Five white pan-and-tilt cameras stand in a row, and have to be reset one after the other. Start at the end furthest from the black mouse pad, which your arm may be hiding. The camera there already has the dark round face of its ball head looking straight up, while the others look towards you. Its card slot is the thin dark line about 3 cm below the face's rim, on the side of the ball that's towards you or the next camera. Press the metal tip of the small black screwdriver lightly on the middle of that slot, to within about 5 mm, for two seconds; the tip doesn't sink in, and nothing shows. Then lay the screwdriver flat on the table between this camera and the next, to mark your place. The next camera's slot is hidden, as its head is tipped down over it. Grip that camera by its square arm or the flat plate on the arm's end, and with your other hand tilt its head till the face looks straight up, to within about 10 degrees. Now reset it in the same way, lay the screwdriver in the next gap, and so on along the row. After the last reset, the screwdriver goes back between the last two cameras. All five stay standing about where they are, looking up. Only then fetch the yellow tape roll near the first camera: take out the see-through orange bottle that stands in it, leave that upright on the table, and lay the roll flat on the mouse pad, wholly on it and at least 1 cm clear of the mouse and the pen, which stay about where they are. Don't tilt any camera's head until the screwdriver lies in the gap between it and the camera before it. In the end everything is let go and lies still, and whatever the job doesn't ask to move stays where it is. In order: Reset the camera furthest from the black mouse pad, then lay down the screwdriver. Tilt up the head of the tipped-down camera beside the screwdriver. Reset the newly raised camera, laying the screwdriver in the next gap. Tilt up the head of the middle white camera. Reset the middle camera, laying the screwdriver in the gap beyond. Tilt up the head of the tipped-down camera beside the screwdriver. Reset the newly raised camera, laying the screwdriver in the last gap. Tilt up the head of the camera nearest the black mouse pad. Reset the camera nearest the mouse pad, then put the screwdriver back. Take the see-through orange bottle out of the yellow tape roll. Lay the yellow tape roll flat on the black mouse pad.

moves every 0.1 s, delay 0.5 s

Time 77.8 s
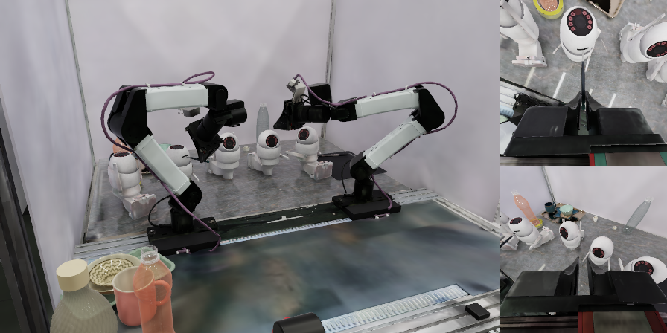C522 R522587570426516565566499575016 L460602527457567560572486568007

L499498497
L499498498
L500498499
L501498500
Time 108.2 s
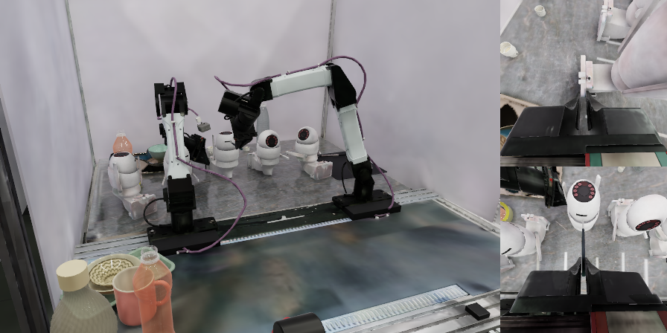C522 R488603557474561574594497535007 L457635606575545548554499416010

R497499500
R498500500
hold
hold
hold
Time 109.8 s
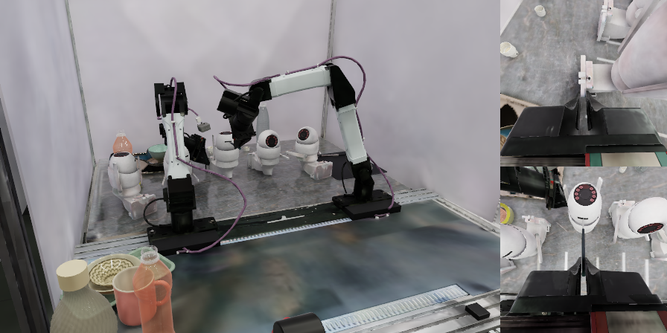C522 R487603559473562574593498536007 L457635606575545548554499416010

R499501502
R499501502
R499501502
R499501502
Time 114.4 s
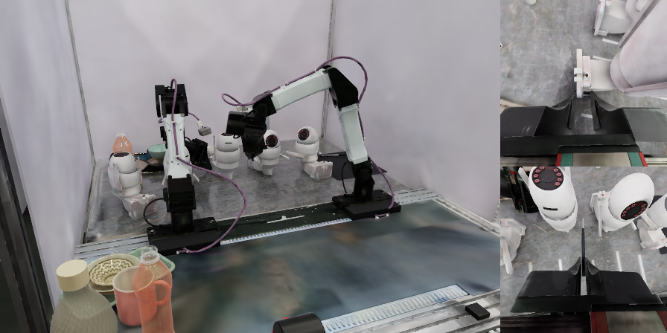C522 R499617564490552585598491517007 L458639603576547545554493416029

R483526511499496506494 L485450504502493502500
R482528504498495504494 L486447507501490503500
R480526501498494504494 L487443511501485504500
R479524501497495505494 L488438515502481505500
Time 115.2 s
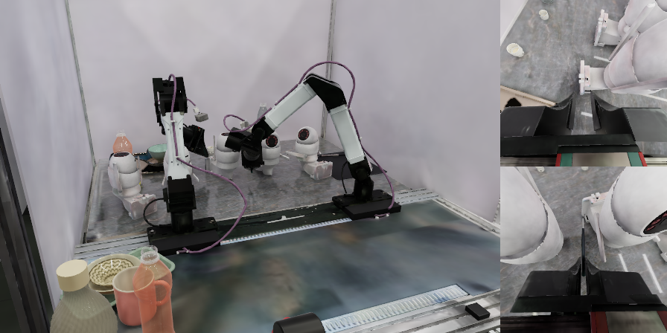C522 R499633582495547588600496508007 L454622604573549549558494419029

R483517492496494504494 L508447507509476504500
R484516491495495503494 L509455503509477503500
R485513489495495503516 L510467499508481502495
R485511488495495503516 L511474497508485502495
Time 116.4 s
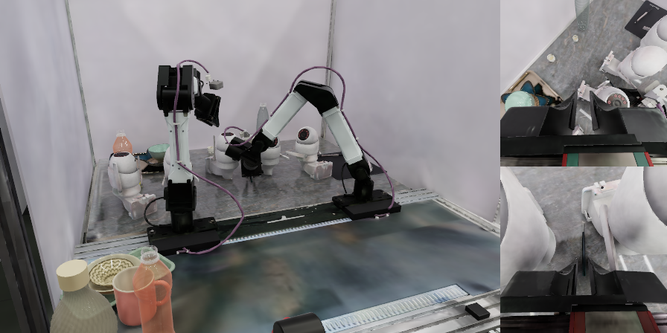C522 R499643587496546588600495507022 L465594605544552574585503447025

R494501495 L497492503504499500500
R497501497 L499497502
L499502501
L499504500
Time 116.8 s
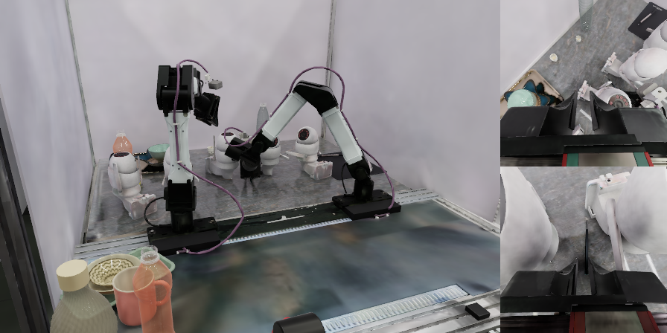C522 R497644586492549587599498510022 L464592605541549577587505450025

L499504500
L499504500
L499504500
L499504500
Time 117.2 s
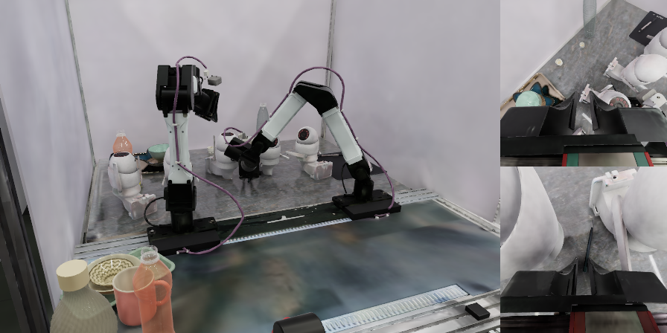C522 R496644585491549587599499511022 L464589606540546579587507451025

L499504500
L500504499
L500504499
L501504499
L501504499
L501504499
L501504499
L501503499
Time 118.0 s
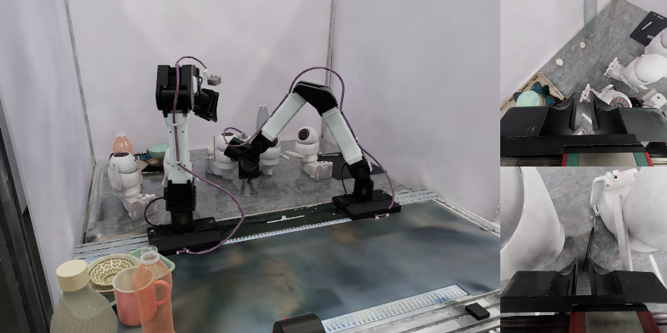C522 R496644585491549586599499511022 L463590606540546579587507452025

L501503499
L501502500
L501502500
R500496499 L501502500
R500491498
R501484494
R502478491
R502470487
R503462485
R507453479494499495500
R511446476488497488500
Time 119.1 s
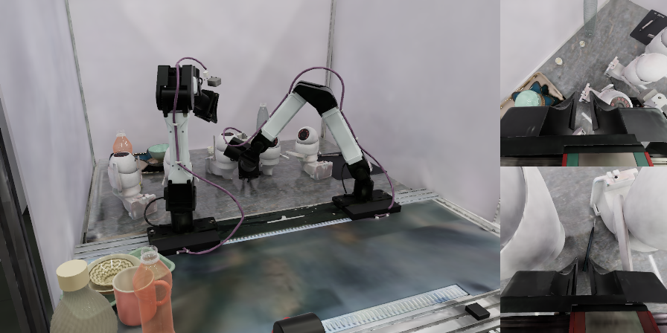C522 R496644584491550586599497512022 L463591606540547579587507451025

R512444480481495484500
R519449484478493481500
R527456487475492480500
R531458490473490479500
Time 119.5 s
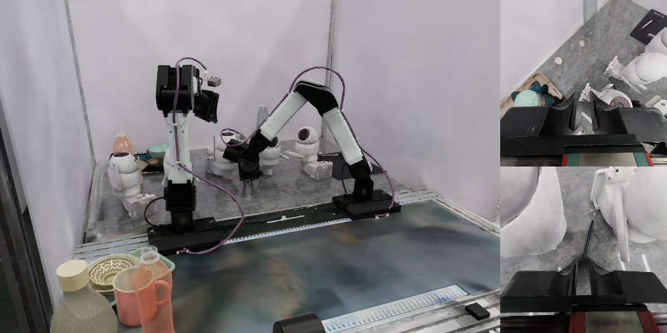C522 R497641577493555583598490516022 L463591606540547578587506451025

R532455494472489482500
R532452495471488485500
R532450495470485488500
R533448495470483492500
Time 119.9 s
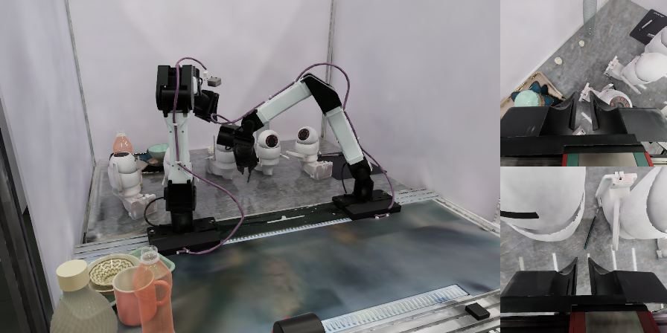C522 R496630571495570572595480525022 L463591606540547578587506451025

R531444502471480498500
R530441507472478504500
R524438515477476511506
R518437520481474518506
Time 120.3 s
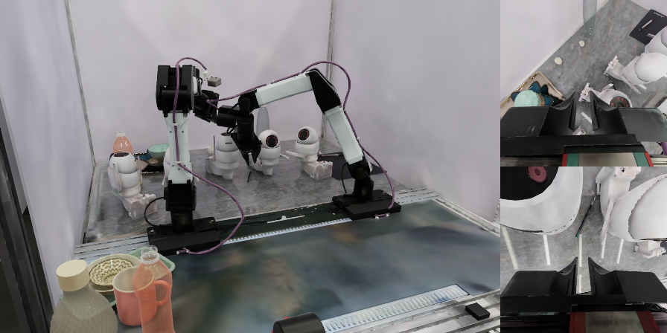C522 R501620570502587549588475540022 L463591606540547578587506451025

R510442526488472522507
R503447529492470525500
R496456533497469525500
R490464536500468525500
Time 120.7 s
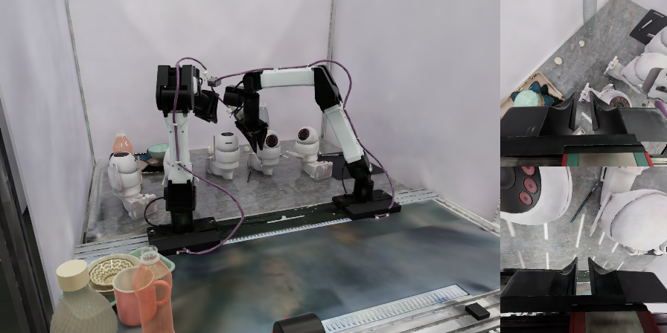C522 R507608574498597522580488558023 L463591606540547578587506451025

R486477538502467523500 L509491497505489501500
R485489540503467522500 L518483495509478501500
R487496540505467521505 L530482489512473501495
R489496540507467523505 L538475485516472500495
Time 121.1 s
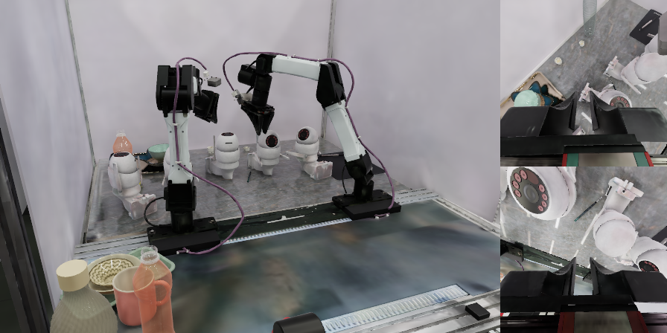C522 R508595585475597507566511575029 L463591606540547578587506451025

R491496540509467525505 L533474486519472499494
R491498540510467526500 L528479486520471498500
R493502539511467527500 L526484486520471497500
R495506538511467528500 L526485484521472496500
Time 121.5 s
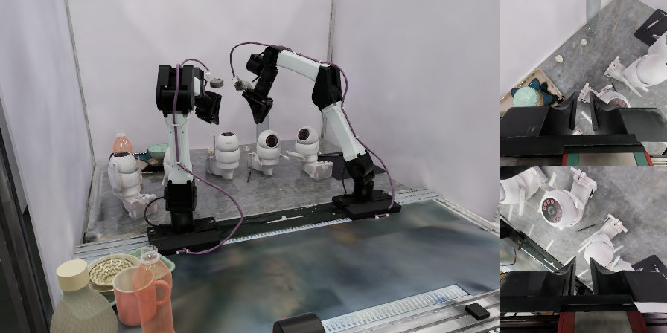C522 R504593600455589496536522591032 L473591602531547583591510461022

R501511532510468529500 L525481483523472494500
R504511530510469532500 L523479482523472493500
R510514523508472533500 L523480479523471491500
R514518518506475535500 L523487477521471490500
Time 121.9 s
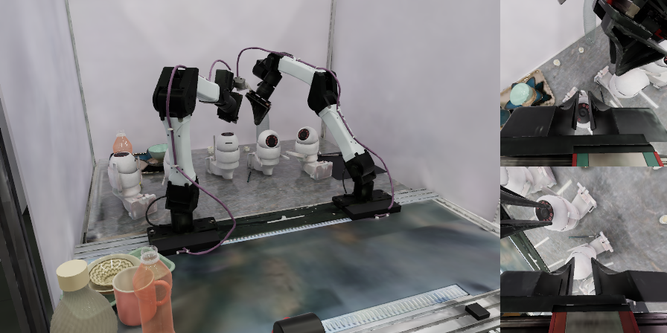C522 R504597611443581487510523597035 L487589597518537591596516475018

R517525513503480535500 L523498472518471490500
R518528512503484537500 L524504468515471489500
R517529510502491532500 L523508470512474489500
R515529508501496528500 L523509474510478489500
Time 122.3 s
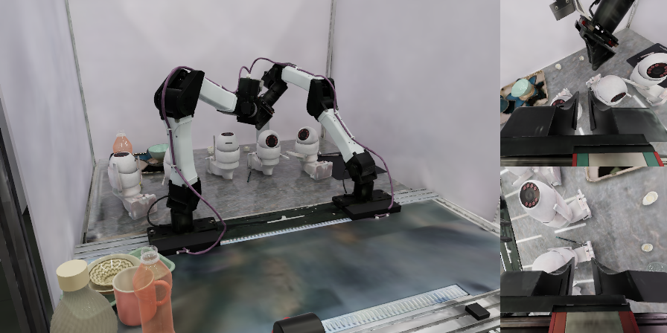C522 R507607623429565473476514596035 L504585589502516599599516495018

R510522501499499521500 L518506488508482490500
R504515498499500516500 L514504498507486491500
R499504498500501512500 L505500501505489493500
R498496500500501509500 L499498499503492495500
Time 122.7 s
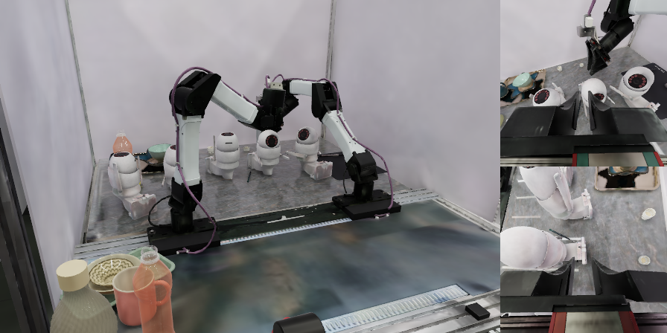C522 R513619627421548462461508592035 L516588581488506599599513511018

R498491501500502508500 L494495497502494496500
R499488502500502507500 L494493497502495496500
R499488501499502506500 L495494497502496497500
R500489500499502506500 L495494497502496497500
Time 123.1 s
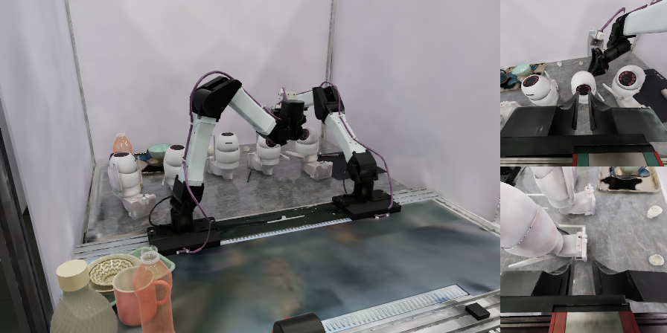C522 R517629625416537459458505591035 L524593579478501597597506522018

R501490500499502505500 L496495497502496497500
R502492500499501503500 L498496498501498498500
R502490502 L499497498
R501490502 L501498499
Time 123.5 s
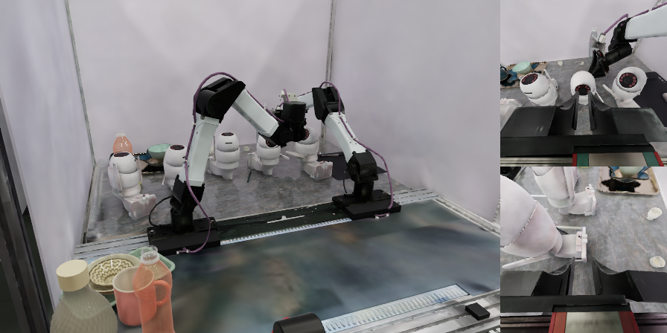C522 R516629626416535460458503591035 L523593579476501597597506524018

R500492501 L501498499
R499492501
R499493501
R499495501
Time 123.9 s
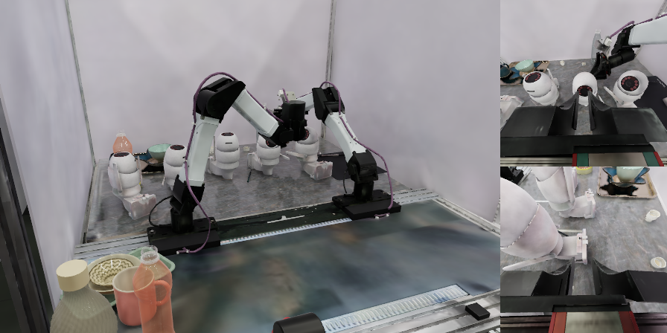C522 R516628626414531460459504591035 L522592579472500596596503528018

R500498500
hold
hold
hold
